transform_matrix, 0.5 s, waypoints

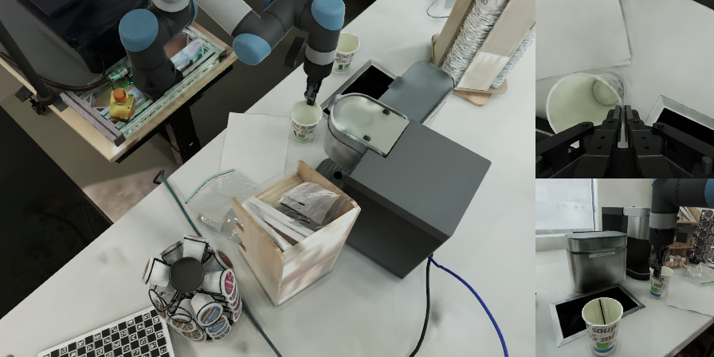R 530 164 123, 4 -12 -99, -37 92 -12, 4. Camera 935 -486 1105, -30 35 -89, 75 66 1
matrix: -0.928 -0.370 0.040 0.530 -0.373 0.921 -0.115 0.164 0.006 -0.122 -0.993 0.123; gripper: 0.004

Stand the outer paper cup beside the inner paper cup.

matrix: -0.928 -0.370 0.043 0.529 -0.373 0.921 -0.115 0.164 0.003 -0.123 -0.992 0.130
